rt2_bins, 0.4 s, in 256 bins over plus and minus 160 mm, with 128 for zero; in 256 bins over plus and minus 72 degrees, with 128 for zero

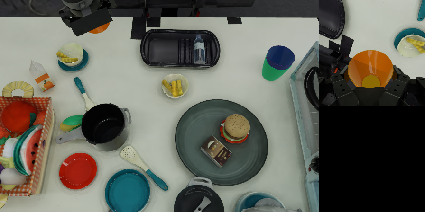R 344 -237 174, -44 0 -90, 37 -91 -18, 73. Camera 924 -56 743, -47 0 -88, 0 100 0

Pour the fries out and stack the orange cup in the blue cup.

0 141 215 131 151 105 145 155
